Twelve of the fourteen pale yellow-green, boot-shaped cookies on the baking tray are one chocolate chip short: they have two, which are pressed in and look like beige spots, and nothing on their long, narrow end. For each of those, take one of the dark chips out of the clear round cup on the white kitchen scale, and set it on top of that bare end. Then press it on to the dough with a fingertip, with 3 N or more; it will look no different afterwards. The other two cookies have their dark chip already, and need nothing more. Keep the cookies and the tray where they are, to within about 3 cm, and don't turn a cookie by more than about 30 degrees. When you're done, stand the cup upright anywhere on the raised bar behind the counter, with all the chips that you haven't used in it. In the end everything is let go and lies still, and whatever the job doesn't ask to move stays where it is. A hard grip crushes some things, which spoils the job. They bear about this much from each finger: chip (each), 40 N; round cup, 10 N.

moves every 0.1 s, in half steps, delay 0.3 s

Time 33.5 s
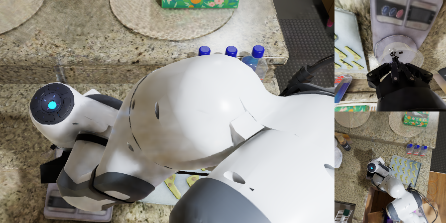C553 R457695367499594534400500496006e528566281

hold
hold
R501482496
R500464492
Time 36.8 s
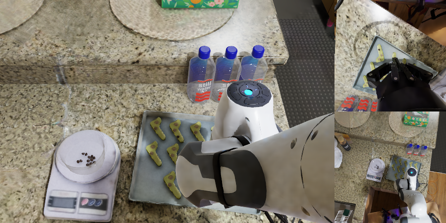C553 R535699342501600499408501462006e550556257

R502498490
R502498490
R502498492
R501494494
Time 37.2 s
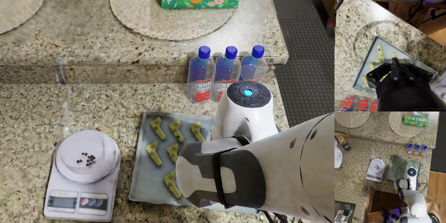C553 R535700342501600499408501460006e550556257

R501494496
R498494498
R498496498
hold
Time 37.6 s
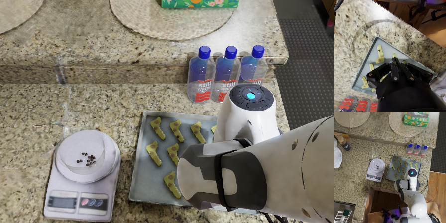C553 R535700341500600500409500460006e550556256

hold
hold
hold
R498508500
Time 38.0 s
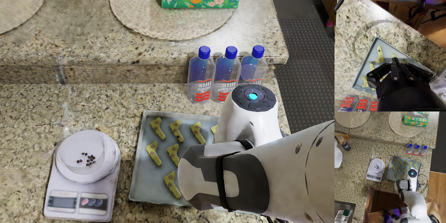C553 R535699341500600500409500460006e551556255

R496514499
R496514499
R498514502
R499512504
R499510504
R499510506
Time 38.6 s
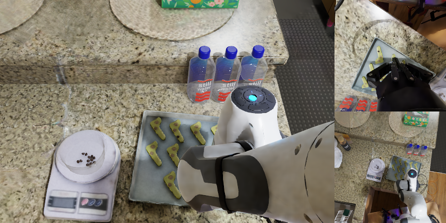C553 R535700340500600500409500460006e550556255

R499510506
R499508504
R499506504
R499502504
R497500504
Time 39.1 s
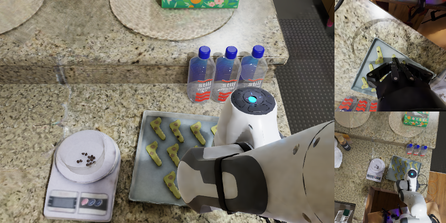C553 R535701340500600500409500460006e550556256

R497498505
R497496505
R497498504
hold
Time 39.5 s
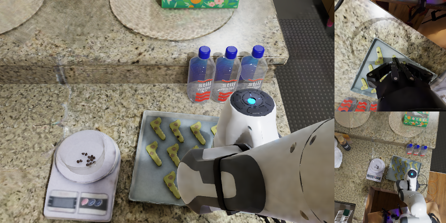C553 R535701340500600500408500460006e550556256

hold
R498500500500500500515
R498498500500500500515
R498496500500500500514
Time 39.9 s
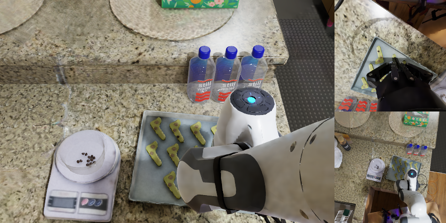C553 R535701341500600500408500460006e550556257

R498494498500500500505
R498490498
R500488498
R501488496
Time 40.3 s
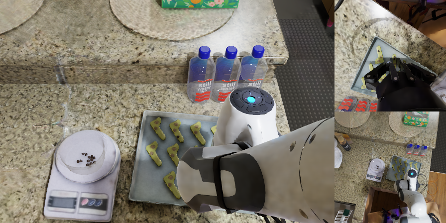C553 R535701341500600500409500460021e550556257

R501490494
R501490494
R500492492
R500492492
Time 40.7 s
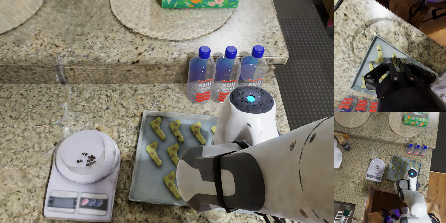C553 R535701342500600501409500460021e550556256

R502492492
R501492494
R501494496
R501498496
hold
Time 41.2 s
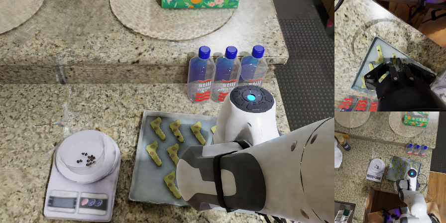C553 R535700341500600500409500460021e550556256

R501502496
R501504496
R501504496
hold
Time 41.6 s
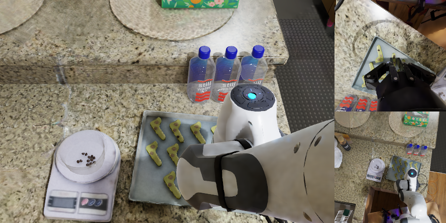C553 R535699341500600500409500459021e550556255

hold
hold
hold
hold
R501498504517506505491
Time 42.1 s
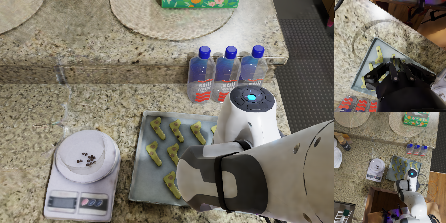C553 R534699341500600501408500460020e551556254

R501498504534510513491
R502498500540512516494
R504496493537512518500
R502494492526508511500
R503492495515502507500
R504494501507500504500
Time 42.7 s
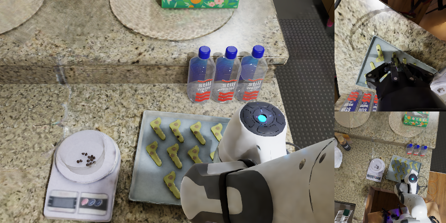C553 R535700342495598517406501466012e552556252

R503494505
R503496505
R503498505
R504498503
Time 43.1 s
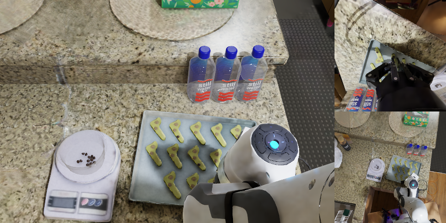C553 R534699341493597522405500468012e553555249

hold
hold
R503504496
R505510493
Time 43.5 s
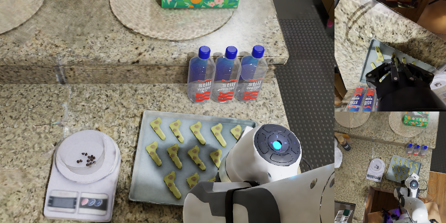C553 R535699342492597523405500467012e553555249

R503510495
R503508496
R500506500
R500504502
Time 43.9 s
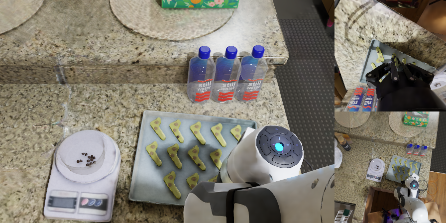C553 R535700341492597523406500467012e553555249

R500504502
R500504502
R502504502
R502504502
R502504502
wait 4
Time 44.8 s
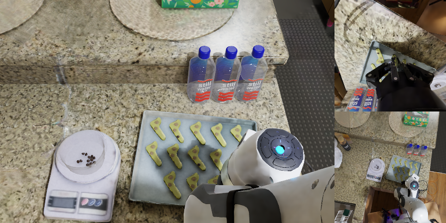C553 R535700340492597523406500467012e554555250

hold
R499500506
R498504508
R499504506
R499504504
hold
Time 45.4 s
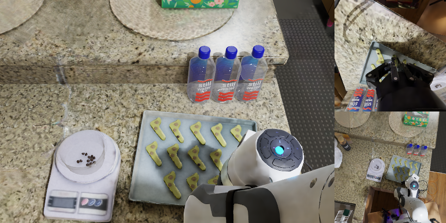C553 R535700341492597523406500467012e553555250

hold
R500500502500498500488
R500500502500498500488
R500500500500500500490
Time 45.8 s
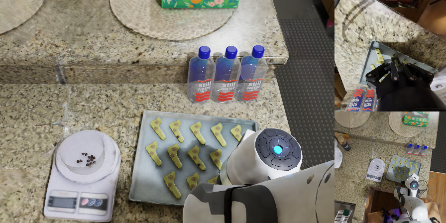C553 R535701341492597523406500467012e553555251

R500500500500500500495
R500500500500500500495
R500500500500500500495
R500490500
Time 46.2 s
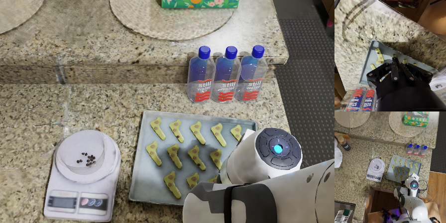C553 R535701341492597523406500467006e553555251

R500480500
R496468499498498500495
R492460498494498499495
R468466498481490492495
R447474500468484486495
R438484504465484483495
R439494508463484480495
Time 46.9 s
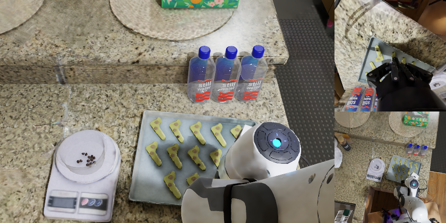C553 R531698342492598518407499462006e552555250

R465512509473492482495
R486526507482498486495
R502532502490502490495
R509530498493504493495
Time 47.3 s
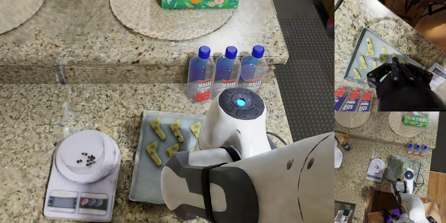C553 R522695342496600504411498454006e550556252

R509518498497504493495
R508506502499504494495
R508500502501504494495
R505496503501504496495
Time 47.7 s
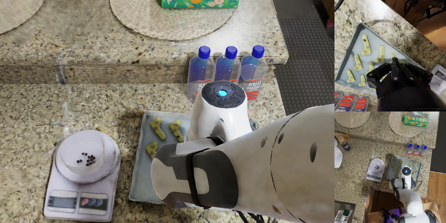C553 R522700342498600500411498454006e547556259

R506496501501504496495
R506498501501504496495
R506498499
R506498499
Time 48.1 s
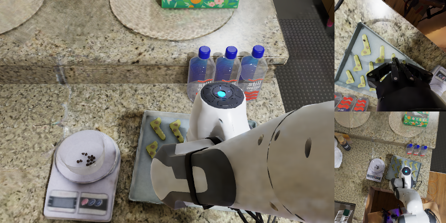C553 R522700343498600500411498454006e547556260

R504498499
R504498499
hold
hold
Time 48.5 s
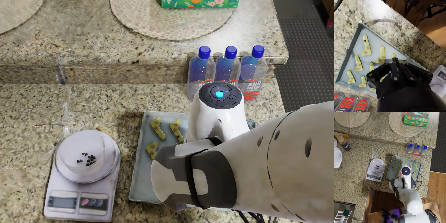C553 R522700343500600500411500455006e547556260

hold
R502500498
R502504498
R502504498
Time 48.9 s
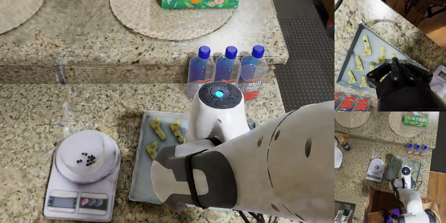C553 R522700343500600500411500455006e547556260

R502504498
R502504498
R500504498
R500504498
R500504498
R500504498
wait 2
R500500500500498500516
R500500500500498500516
R500496502500498500515
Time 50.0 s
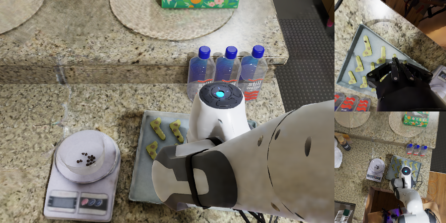C553 R523701343500600500410500456006e547556260

R500494502500498500505
R500492502
R500488502
R500488502
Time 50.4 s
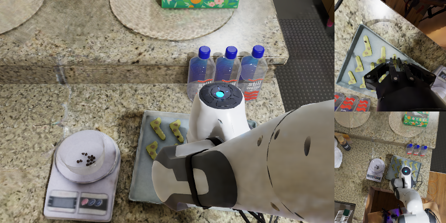C553 R523701343500600500411500455021e547556260

R500488502
R500488502
R500488502
R500488500
R500492500
R500494500
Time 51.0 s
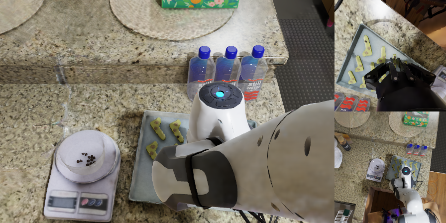C553 R523701343500600500411500455020e547556260

hold
hold
hold
hold
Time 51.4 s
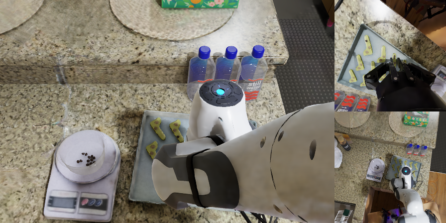C553 R523699343500600500411500455020e547556259

R500502502507502504492
R500502502513504507492
R499504504519506508494
R500506498522508511500
R501508494516508509500
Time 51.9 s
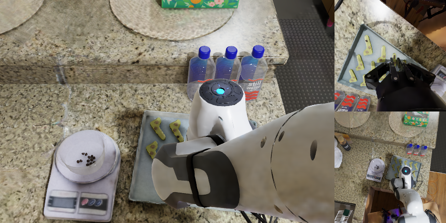C553 R522699344500600501411500455012e547556258

R502508492511506508500
R499504494507504505500
R499502496505504505500
R499502496505504505500
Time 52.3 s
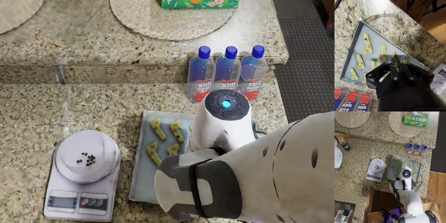C553 R523700344497600508410501456012e548556258

R499502496505504505500
R499502494505504505500
R499502494
R497500493
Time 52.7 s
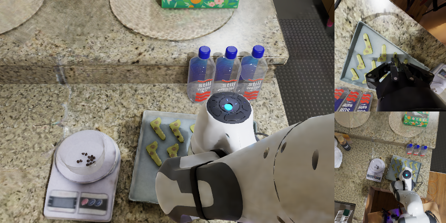C553 R523700345497600509410501457012e548556257

R496500497
R494498499
R496500499
hold
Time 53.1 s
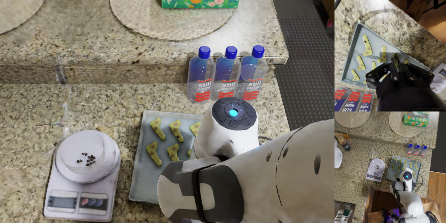C553 R523700344495599511409500458012e548556256

hold
hold
hold
R498504502
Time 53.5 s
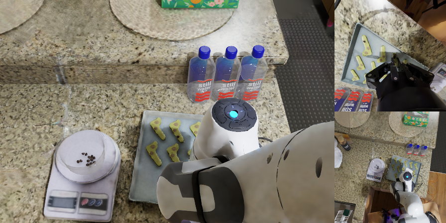C553 R523700343495599511409500458012e548556256

R496508499
R496508499
R498508500
R498508502
R500508502
R499506504
R500506502
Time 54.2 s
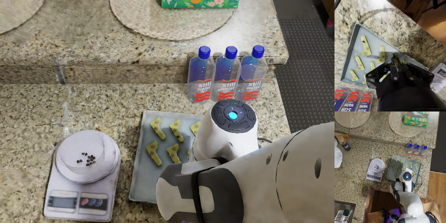C553 R522700343495599511409500458012e548556256

R499506504
R499506504
R499504504
R499502504
R497500504
R497498504
R497498504
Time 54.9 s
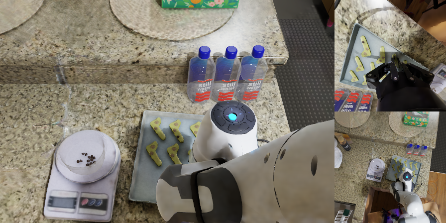C553 R522701343495599511409500458012e548556257

R497498504
hold
hold
hold
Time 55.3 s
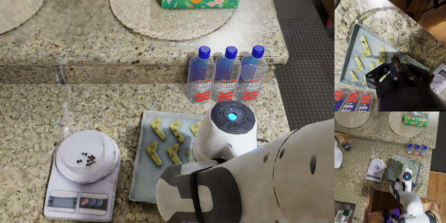C553 R522701343495599511409500458012e548556257

hold
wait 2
R500500498500500500488
R503500496500500500488
R503500496500500500490
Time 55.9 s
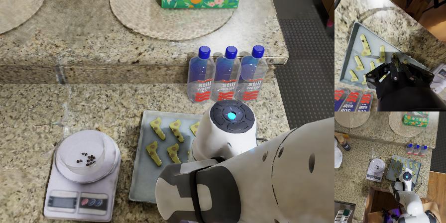C553 R522701344495599511409500458012e548556258

R503500496500500500495
R503500496500500500495
R503500496500500500495
hold
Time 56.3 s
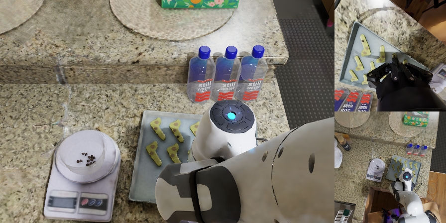C553 R522701343495599511409500458006e548556257

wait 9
R502488500
R502478500
R506466499498498500495
R511458498
R537464497491494494495
R564474498485490491495
R577486501484488489495
R580492506484488489495
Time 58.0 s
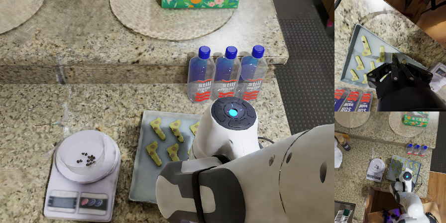C553 R523698342495600508410499457006e549556254

R558504507489490492495
R535514511493492493495
R518520512497494493495
R512522513497496493495
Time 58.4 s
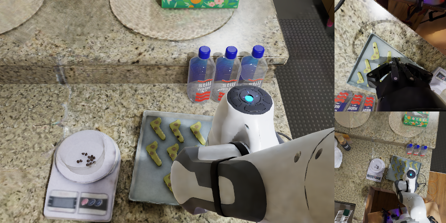C553 R532697340497600501411498454006e551556252

R511518516499496496495
R508512520
R508506522
R508504522
